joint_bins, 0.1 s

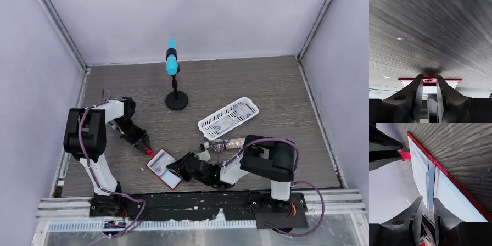R joints 73 105 31 41 21 102, 144 95 24, 55 66 -51, -33 -39 -86, 14. L joints -7 106 60 -55 15 -53, 231 206 14, -22 -25 -94, 75 -67 0, 19. Camera -196 -2 953, 51 4 -86, -1 -100 -5

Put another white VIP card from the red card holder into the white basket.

128 128 128 128 128 128 39 128 128 128 128 128 128 0
